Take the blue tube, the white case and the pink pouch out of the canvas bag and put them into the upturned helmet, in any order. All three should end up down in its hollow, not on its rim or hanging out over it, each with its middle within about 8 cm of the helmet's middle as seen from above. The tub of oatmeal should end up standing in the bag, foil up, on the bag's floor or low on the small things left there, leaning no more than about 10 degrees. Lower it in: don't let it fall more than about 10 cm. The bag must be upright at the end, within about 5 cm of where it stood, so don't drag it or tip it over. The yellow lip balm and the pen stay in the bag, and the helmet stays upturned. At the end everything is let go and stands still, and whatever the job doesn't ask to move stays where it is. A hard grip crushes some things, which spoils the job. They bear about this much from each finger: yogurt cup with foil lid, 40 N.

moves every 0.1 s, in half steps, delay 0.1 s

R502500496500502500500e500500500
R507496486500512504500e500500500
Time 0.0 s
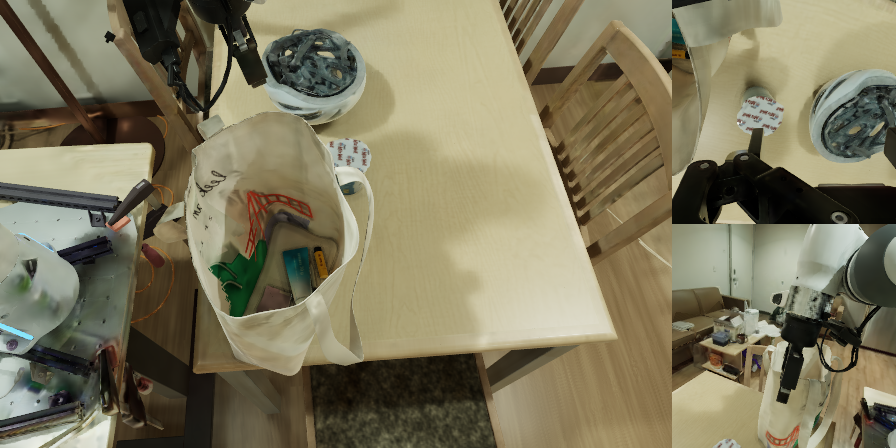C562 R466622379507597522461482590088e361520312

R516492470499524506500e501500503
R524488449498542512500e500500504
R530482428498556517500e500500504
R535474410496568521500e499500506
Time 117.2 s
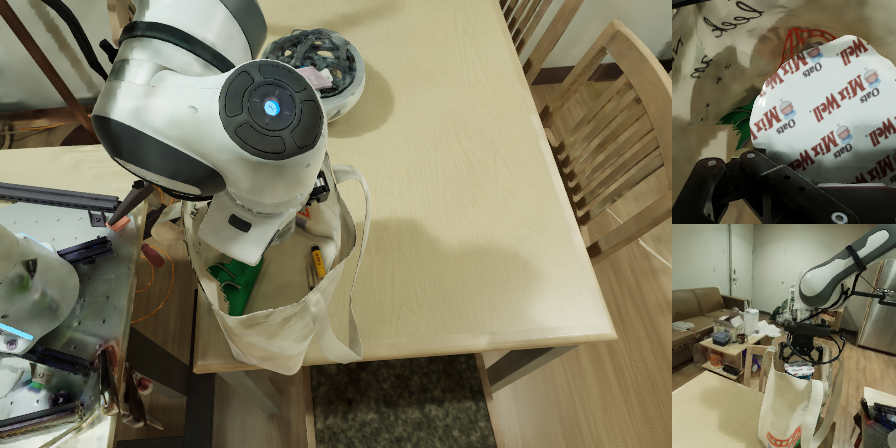C562 R473647329485594530594505533082e384519316

R504584502498504504490
R504564502
R505564503498502504490
R508564502498502504490
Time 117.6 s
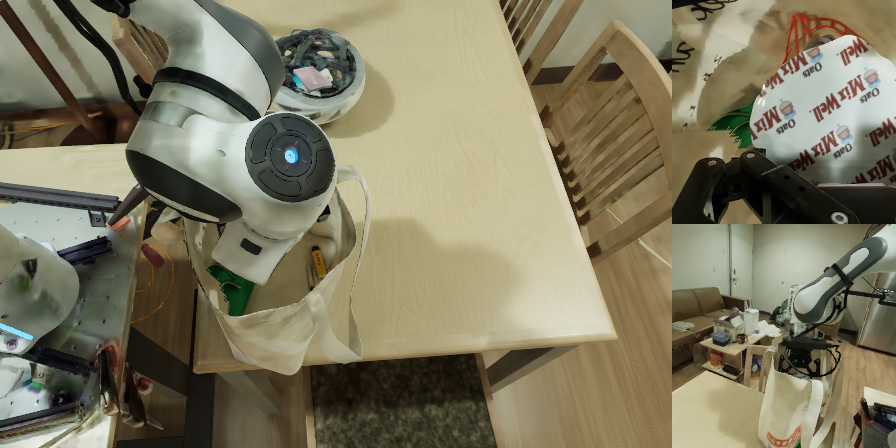C562 R472659329481593531594509533082e394521315

R512568504498500504490
R516572504498498504490
R520574506499496502490
R521576507500494500490
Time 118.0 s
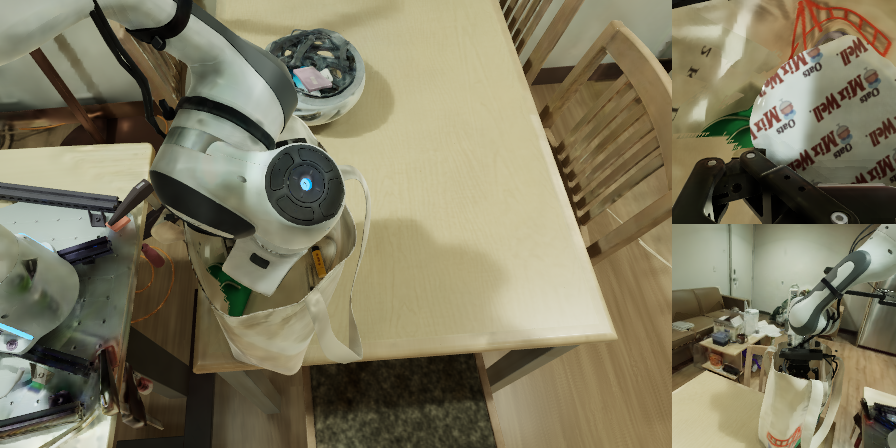C562 R471668330477592531593512534082e402524314

R520578508499490497490
R519580512498486495490
R518580514497484492490
R517580515498480490490
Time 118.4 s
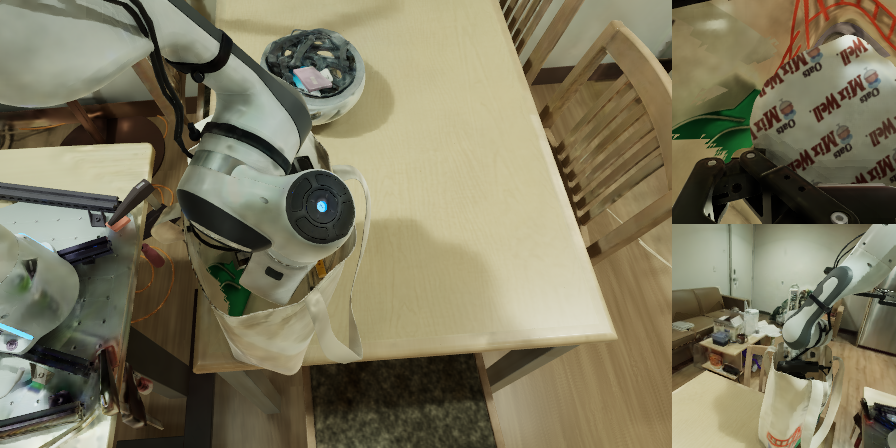C562 R472682331475592529590511542082e414529314

R518578514497480487490
R518570509498482486490
R518552505497486487490
R517542502497490487490
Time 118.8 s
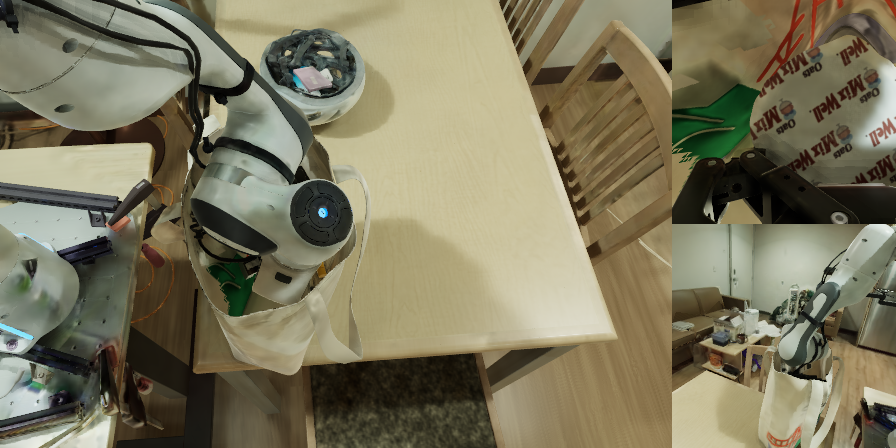C562 R472692333476593527586508550082e421533314

R518534500497492489490
R517528502498492490490
R515522501498494490490
R514520498498496490490
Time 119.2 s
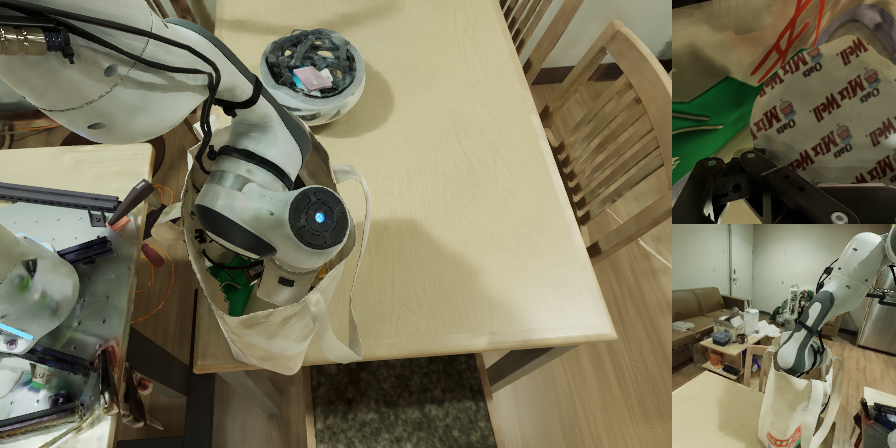C562 R472697334477594526584505554082e425536314

R513518497497496492490
R511516497497496492490
R509516496497498492490
R509514496497498492490
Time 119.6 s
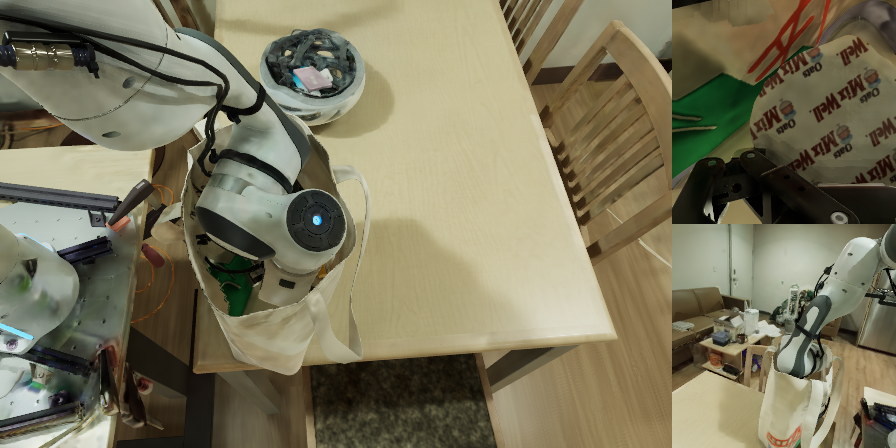C562 R472699334478594526583504556082e427538314

R509508496497500492490
R510502494497500492490
R510498494497500494490
R510498494497502494490
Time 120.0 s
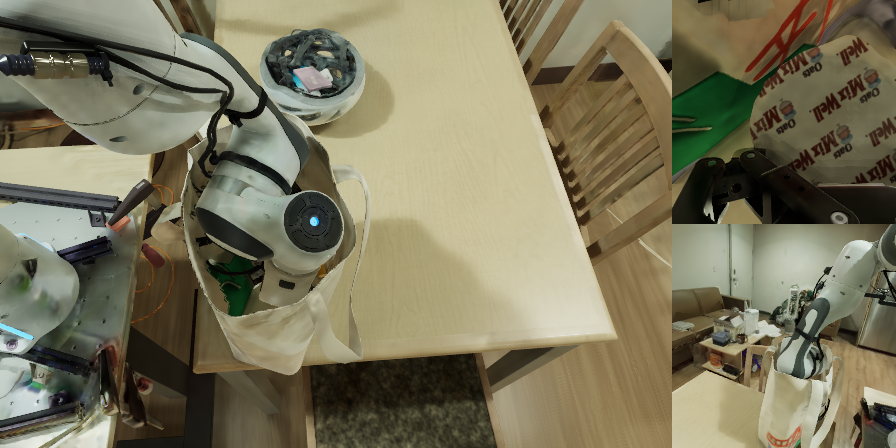C562 R472701334479594526582503557082e428539314

R510498494497502494490
R505498494
R500498496
R497496496
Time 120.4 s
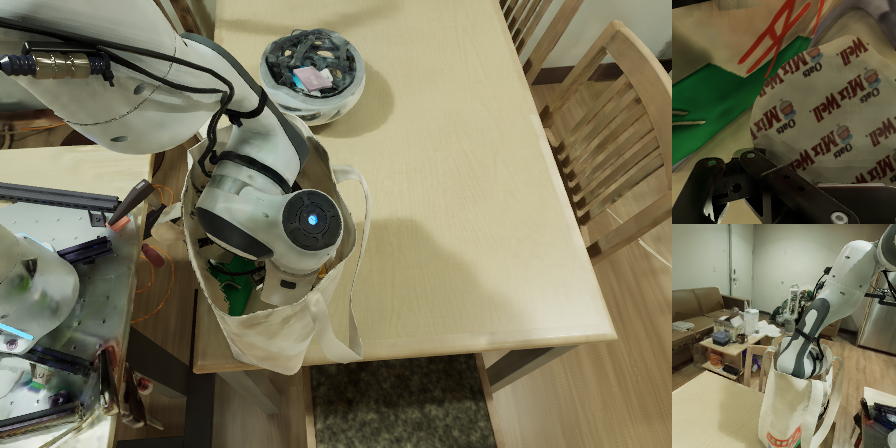C562 R474701334481595525583502556082e428539314

R496496498
R496496498
R496496498
R496496498
R496496498
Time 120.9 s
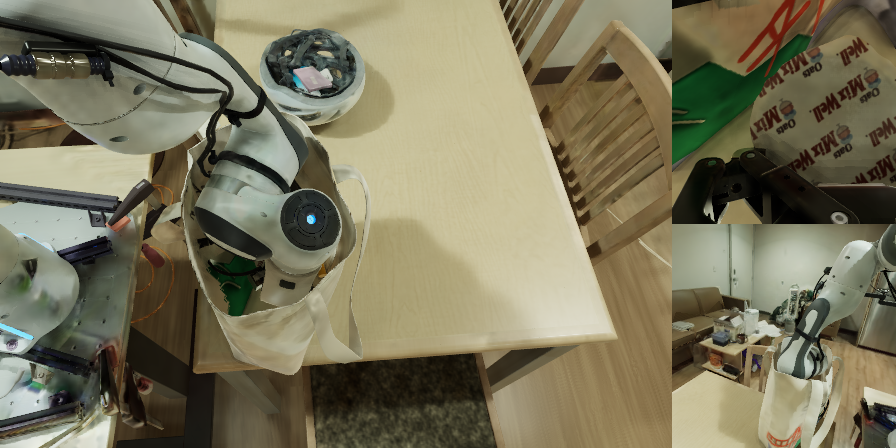C562 R474701334482595525583501556082e428539314

R496496498
R496496498
hold
hold
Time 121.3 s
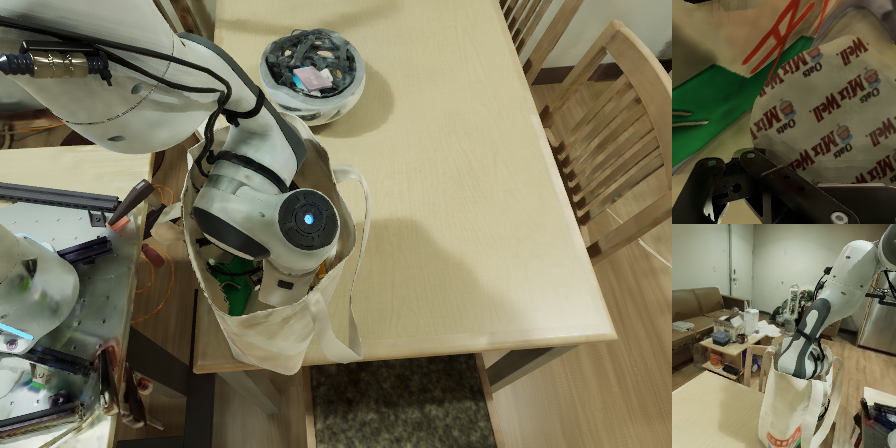C562 R473701334481595525583502556082e427538314

R503496499
R504498500
hold
hold
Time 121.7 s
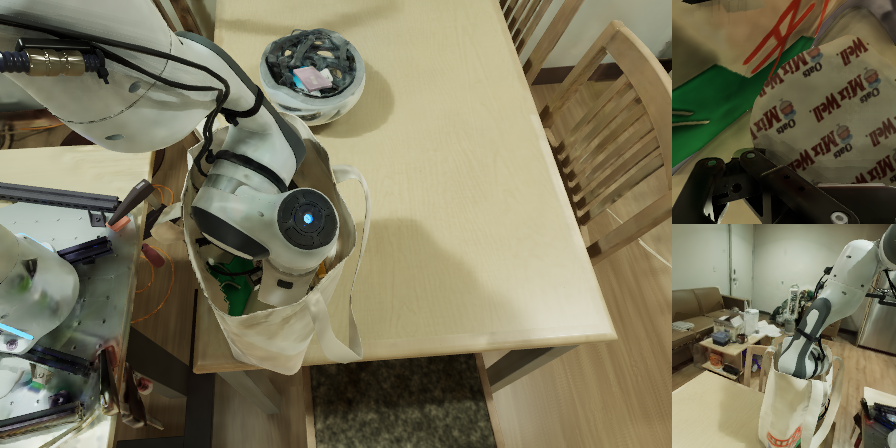C562 R473700333482595525583502556082e427538314

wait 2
R500500500501500503514
R500500500501500503506
R500500500501500503506
hold
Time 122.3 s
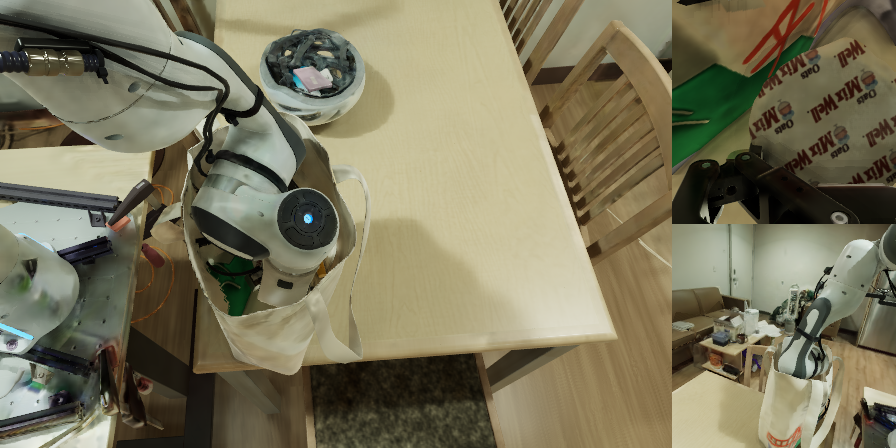C562 R473700333482595525583502556088e427538314

hold
hold
hold
hold
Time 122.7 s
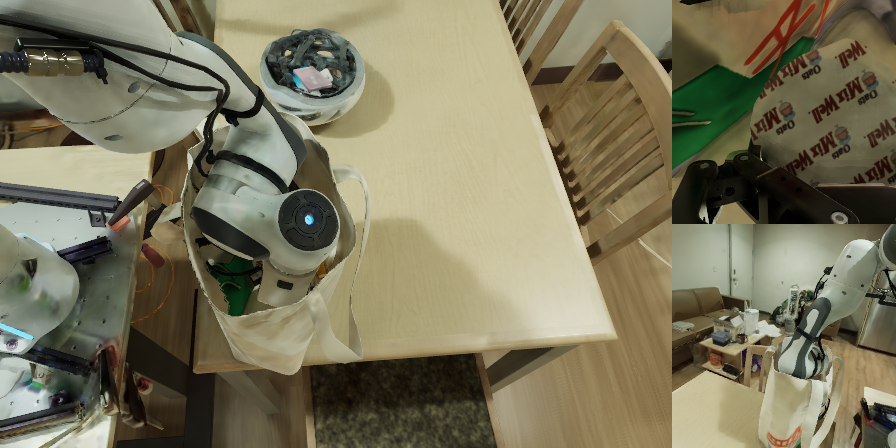C562 R473700333481595525583502556088e427538314

hold
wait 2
R501496494
R504490488
R505478482498500499500
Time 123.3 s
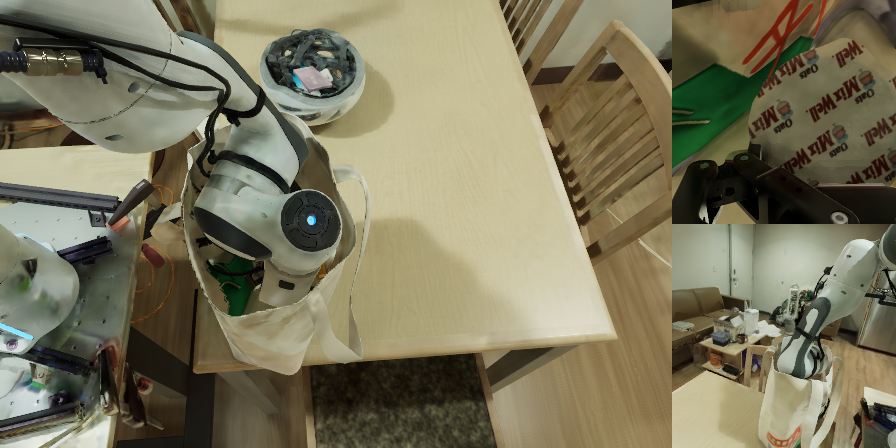C562 R473700333480595525583502556088e427538314

R508466480
R506452483498504499500
R502444488498506499500
R497438494499508502500
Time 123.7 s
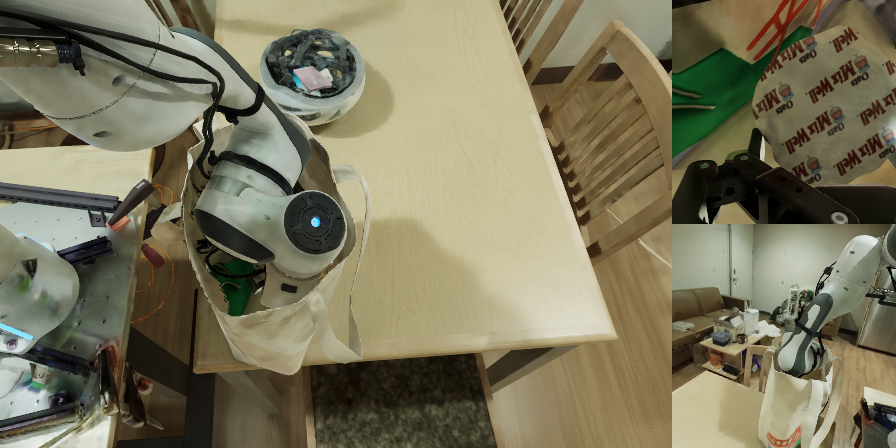C562 R475695331481595525584502554088e424536314

R489438494498508504500
R484438496497512505500
R479440496496516507500
R479440496496520507500
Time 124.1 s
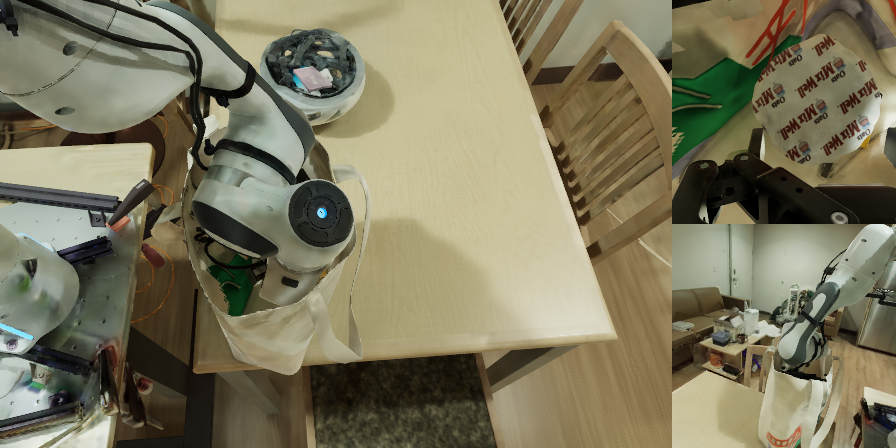C562 R476686330479594527587506548088e417531314

R479440498496522507500
R481434497497524505500
R481430497495526504500
R479426496496526503500
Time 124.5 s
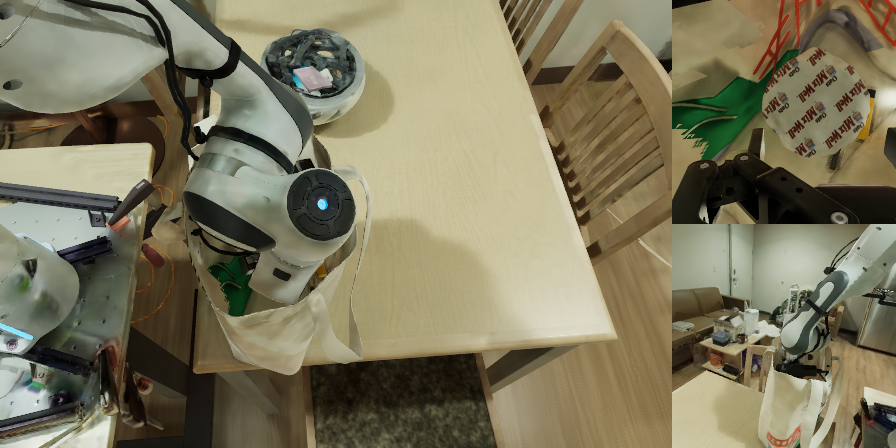C562 R475678330479594528592509538088e411527314

R477422497498522499500
R475416496499518497500
R474410498498514495500
R479406498498510495500
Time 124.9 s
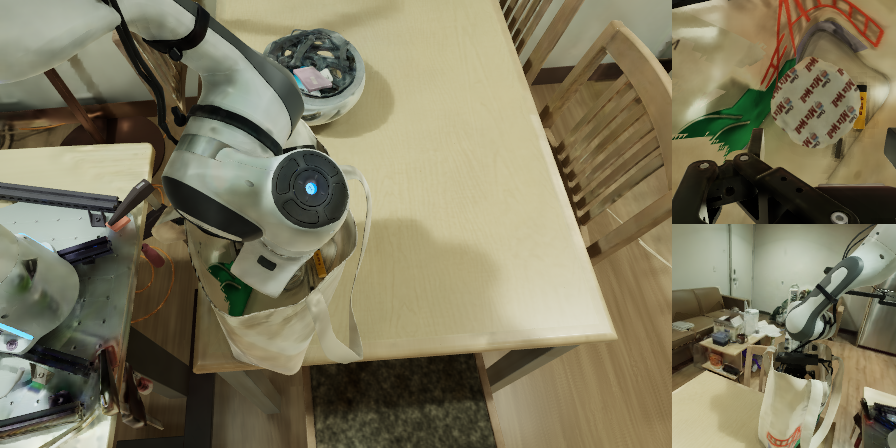C562 R474665329482594530595510528088e399523315

R481406497498506495500
R487412495
R492420494497500496500
R494428495
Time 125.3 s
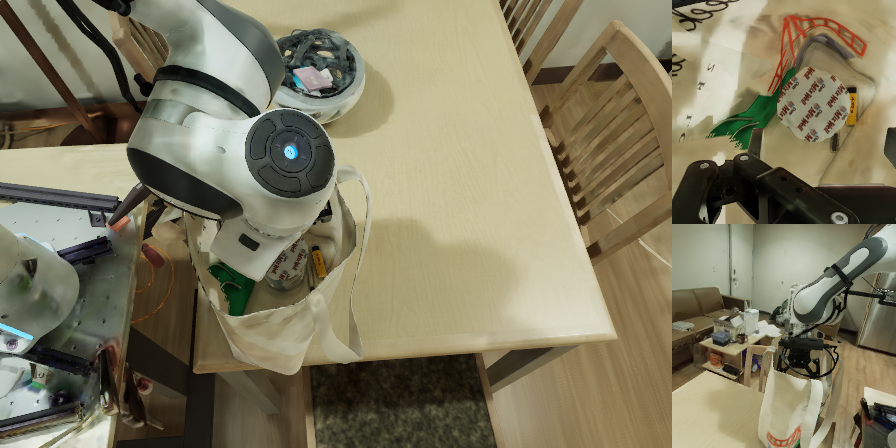C562 R473653329483594530596508527088e389520315

R497432494497498496500
R501434494497496496500
R505432494497496496500
R505430494497496496500
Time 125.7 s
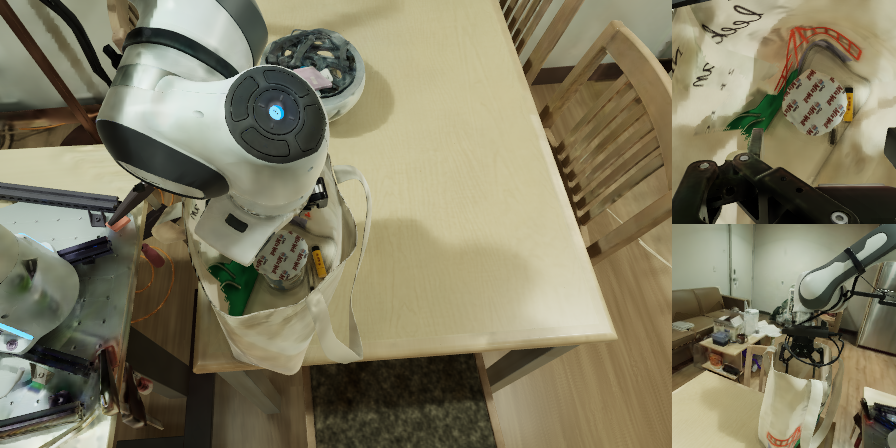C562 R472643329484594529596508528088e381519316

R505430494
R506414492498496495500
R508398493498494495500
R511380492498494495500
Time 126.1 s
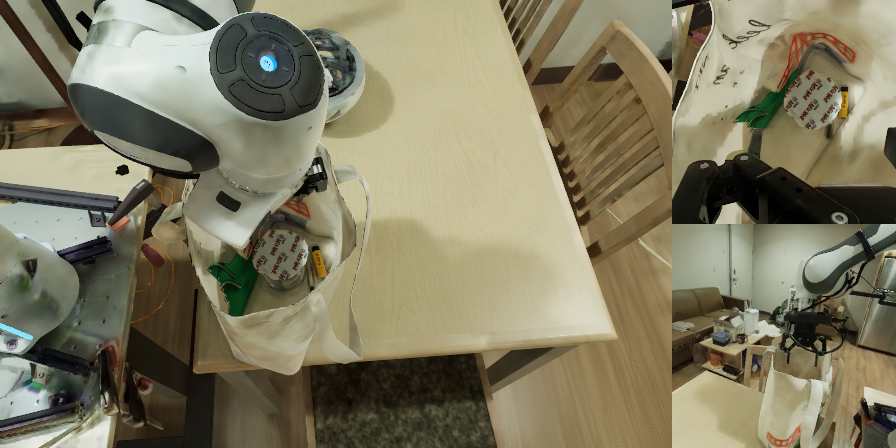C562 R473629327484595528595507531088e373519316

R514368494498494495500
R520386497498496495500
R525410499498496495500
R522450500
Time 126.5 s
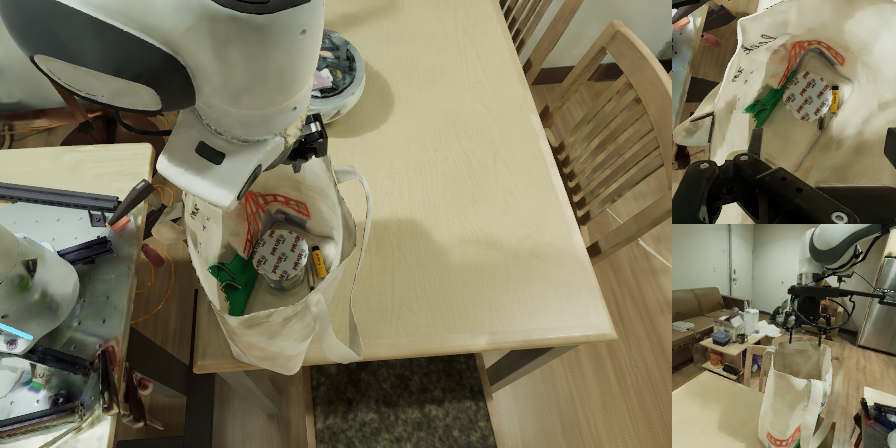C562 R474613327486595527595505532088e368519316

R520480501
R514498503
R512506502
R512506502
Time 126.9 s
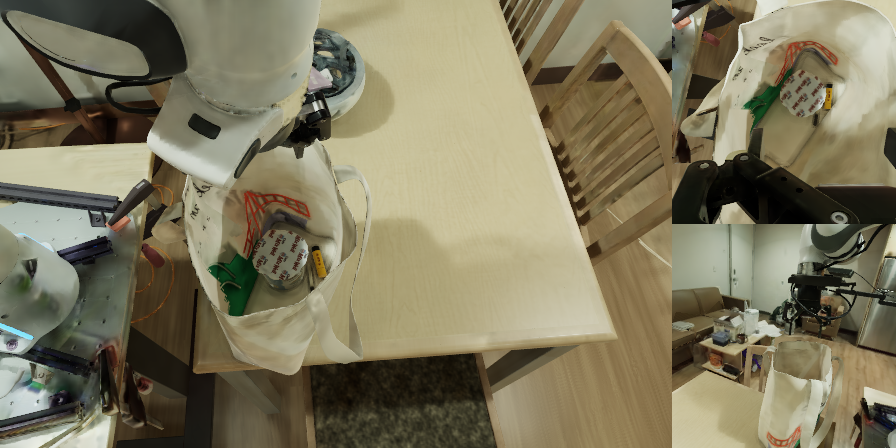C562 R475610327486595526594505533088e367519316

R512506502
R512504502
R512504502
R510502503
R507502504
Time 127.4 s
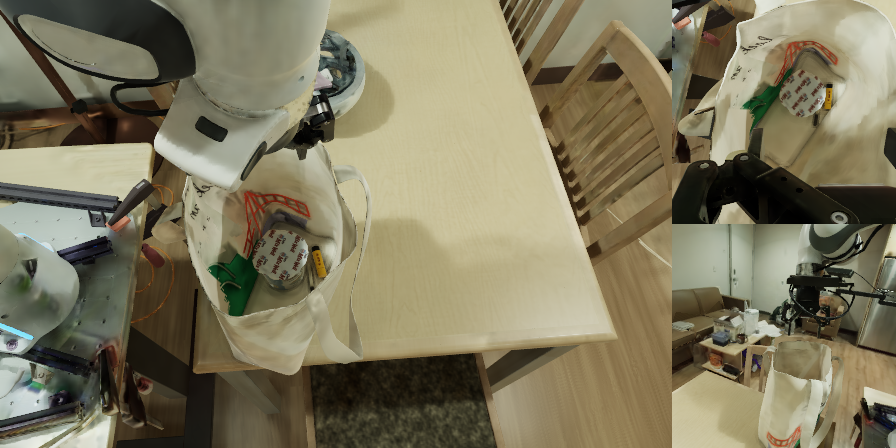C562 R476611327485595526594505533088e369519316

R504500502
hold
hold
hold
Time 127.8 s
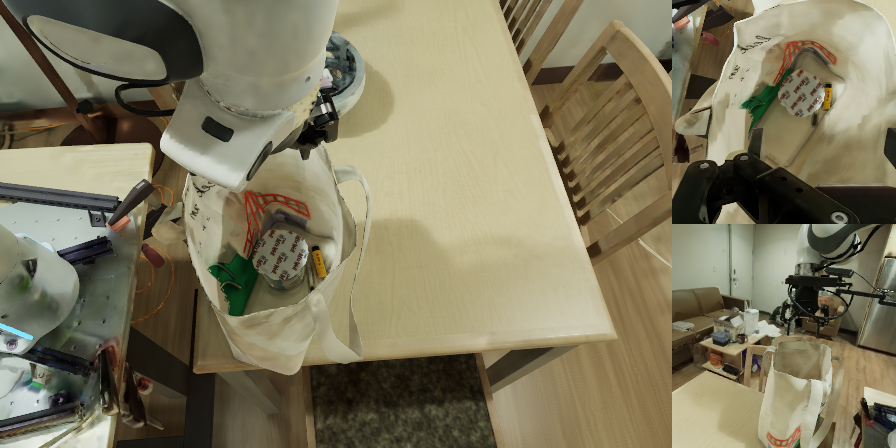C562 R476611327485595526594505533088e369519316

hold
hold
hold
hold
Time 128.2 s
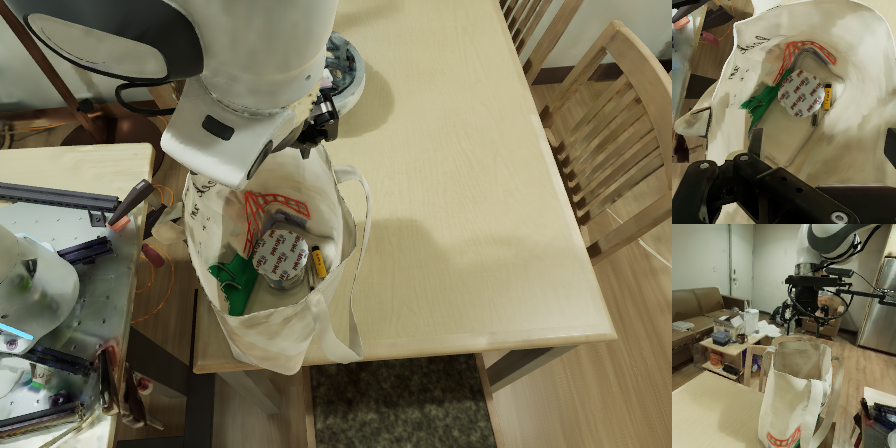C562 R476611327485595526594505533088e369519316

hold
hold
hold
hold
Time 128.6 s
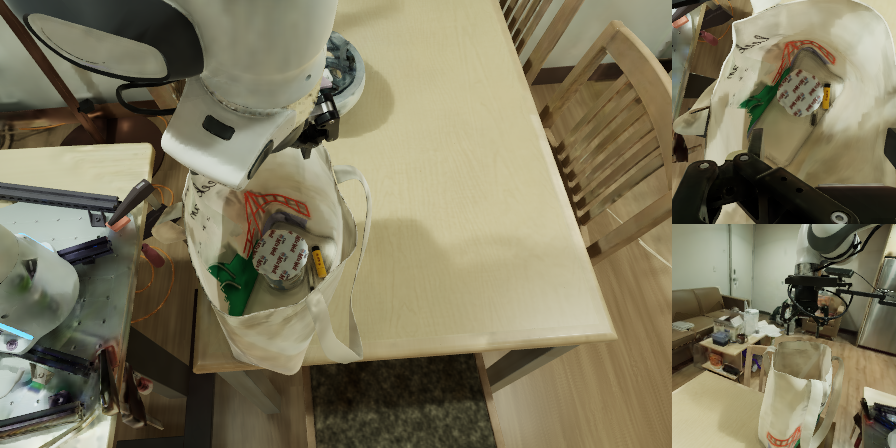C562 R477611327486595526594505533088e369519316

hold
hold
hold
hold
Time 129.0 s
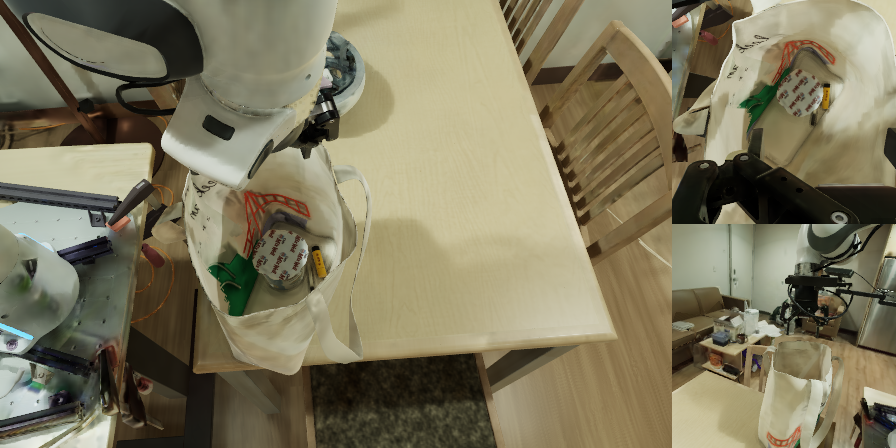C562 R477611327486595526594505533088e369519316

done
